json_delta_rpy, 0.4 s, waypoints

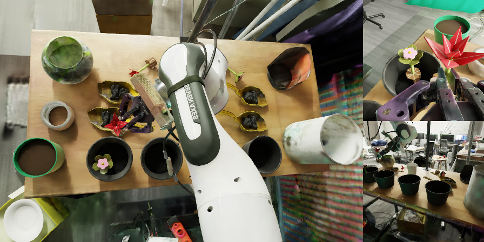R 533 255 183, -46 72 -52, 85 53 -1, 8. Camera 444 211 842, 16 -21 -97, -2 -98 21

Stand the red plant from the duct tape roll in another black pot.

{"arm": {"position": {"x": -48.4, "y": -154.1, "z": 8.2}, "rotation": {"roll": -0.8, "pitch": -1.2, "yaw": 12.6}, "grip": 0.00}}
